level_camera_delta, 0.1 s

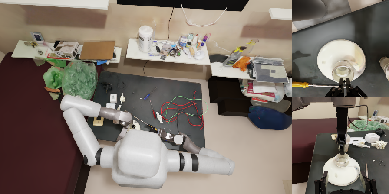R 12 1138 168, -94 21 28, 29 0 96, 70. L -98 1152 200, 0 100 0, -92 0 40, 5. Camera 1238, 2 93 36, 100 -2 0

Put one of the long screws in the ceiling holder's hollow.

R500500500500500500501 L500510498499500500495
